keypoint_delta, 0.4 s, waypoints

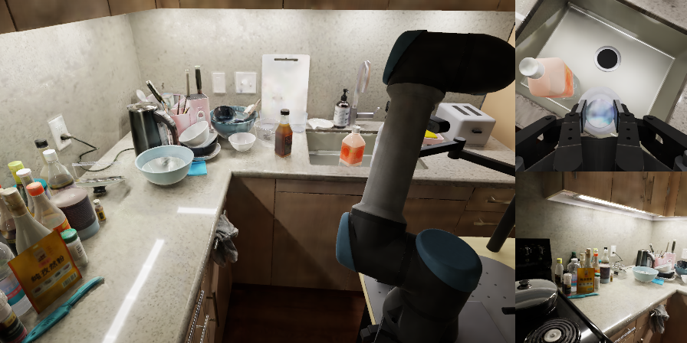R 558 447 1175, -15 92 35, 91 -1 41, 30. Camera 808, 0 52 85, 100 0 0

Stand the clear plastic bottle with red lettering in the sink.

R499587501527500511472501487
